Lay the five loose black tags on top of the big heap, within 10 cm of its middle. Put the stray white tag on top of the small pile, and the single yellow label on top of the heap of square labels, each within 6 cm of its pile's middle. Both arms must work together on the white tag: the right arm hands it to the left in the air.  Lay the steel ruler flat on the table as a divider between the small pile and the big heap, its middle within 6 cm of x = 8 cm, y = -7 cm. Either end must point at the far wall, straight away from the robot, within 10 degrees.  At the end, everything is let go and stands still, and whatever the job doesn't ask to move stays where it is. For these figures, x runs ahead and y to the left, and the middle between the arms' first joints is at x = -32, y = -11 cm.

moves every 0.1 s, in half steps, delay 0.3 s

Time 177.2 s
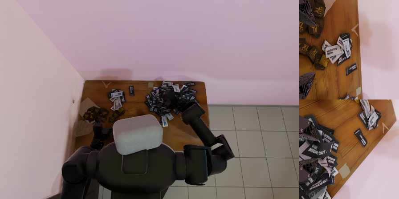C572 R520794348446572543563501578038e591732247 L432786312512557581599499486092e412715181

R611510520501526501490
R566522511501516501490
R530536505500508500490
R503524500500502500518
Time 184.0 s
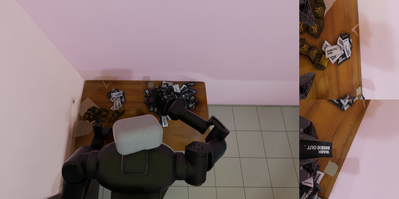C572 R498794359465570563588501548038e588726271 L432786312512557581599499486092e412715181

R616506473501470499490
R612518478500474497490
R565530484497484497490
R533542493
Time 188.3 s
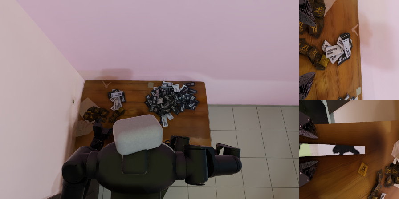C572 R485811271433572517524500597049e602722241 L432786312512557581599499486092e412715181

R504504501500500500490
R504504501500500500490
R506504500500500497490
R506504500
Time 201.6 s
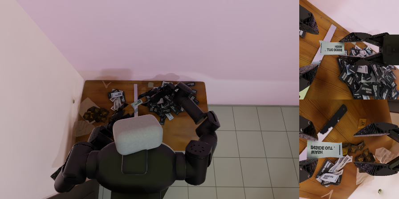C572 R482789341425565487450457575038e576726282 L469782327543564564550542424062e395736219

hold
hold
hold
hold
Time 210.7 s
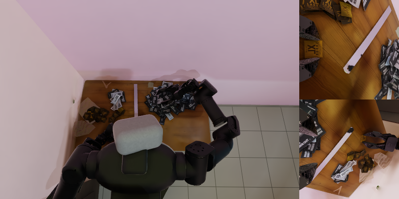C572 R515772341425566488450458576057e595716274 L452812300547574548571500430037e398725196

L496508493
L496508493
L497508494
L497508494
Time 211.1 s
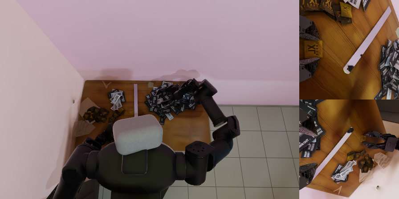C572 R515772341425566488450458576057e595716274 L452812300548573548571500430037e398724196

L497508494
L496508493
L496508493
L496508493
L497486494
L497464494
L487434507500494500490
L477418519503488500490
L441438540504470499490
L414462555503454497490
L393480562501446499490
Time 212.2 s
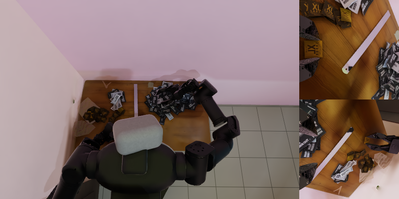C572 R515772341425566488450458576057e595716274 L449805299545575548574500432037e399723194

L393478571503446500490e548536515
L391480572503446500490e539544532
L391478572504448501490
L393480571504448499490
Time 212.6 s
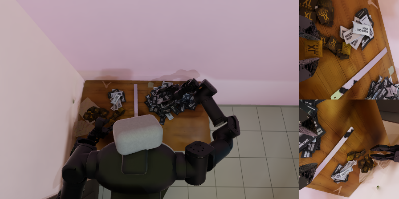C572 R515772341425566488450458576057e595716274 L431800309527575560591499459037e408726192

L397480569504448499490
L423500555504462499490e518538555
L454518539504476499490e494518534
L473532515500490500490
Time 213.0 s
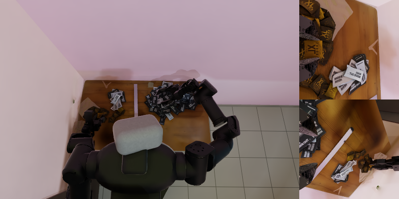C572 R515772341425566488450458576057e595716274 L412798320506576565600500490037e417734199

L496526510
L504512507503500500521
L506502506503500500521e466490494
L506496503501500499517e465490492
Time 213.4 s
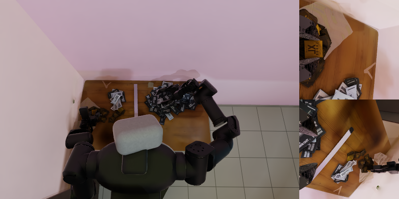C572 R515772341425566488450458576057e595716274 L399802327492575566599500511037e419739207

L499498499500502500507
L503496503
L501496504
L501496504
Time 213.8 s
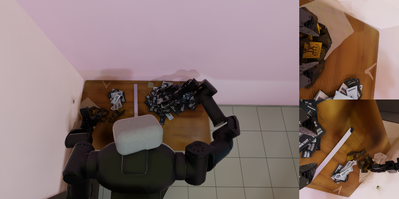C572 R515772341425566488450458576057e595716274 L400803327492575566599500511055e415738206

L501496504
hold
hold
hold
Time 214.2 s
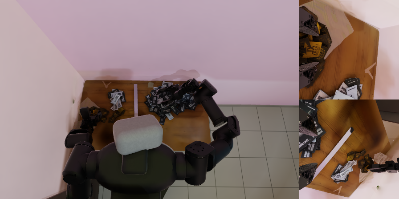C572 R515772341425566488450458576057e595716274 L400803327493575566599500511056e415738206

hold
L500476497
L500452497
L499422482e483486483
L499408465e482478470
L492424463
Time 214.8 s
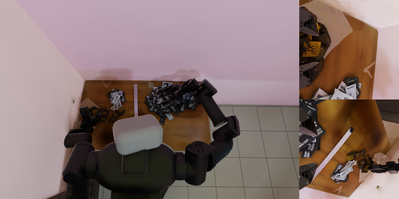C572 R515772341425566488450458576057e595716274 L400800327493575566599500511056e414738206

L493446470
L496474482
L497492491e489490491
L501502496e486492494
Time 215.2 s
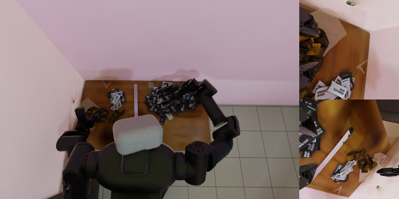C572 R515772341425566488450458576057e595716274 L401785322493574567599499511056e412735202

L497504497
L499504499
hold
hold
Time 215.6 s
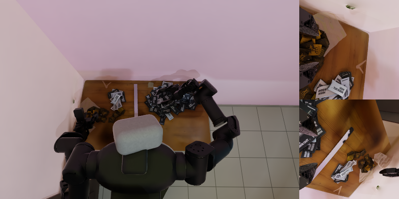C572 R515772341425566488450458576057e595716274 L400782320493574567599500511056e412734200

hold
hold
hold
hold
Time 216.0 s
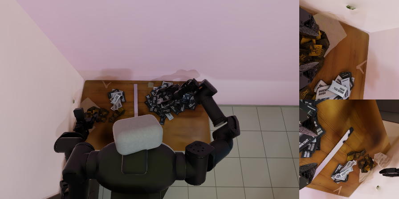C572 R515772341425566488450458576057e595716274 L400783320493574567599500511056e411734200

hold
hold
hold
hold
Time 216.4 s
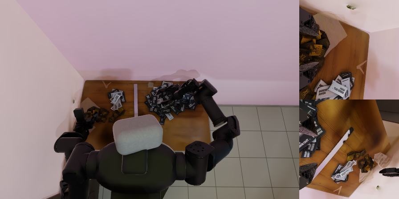C572 R515772341425566488450458576057e595716274 L400783320493574567599500511056e411734200

hold
hold
hold
hold
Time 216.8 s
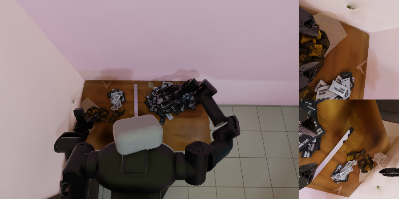C572 R515772341425566488450458576057e595716274 L400783320493574567599500511056e411734200

done
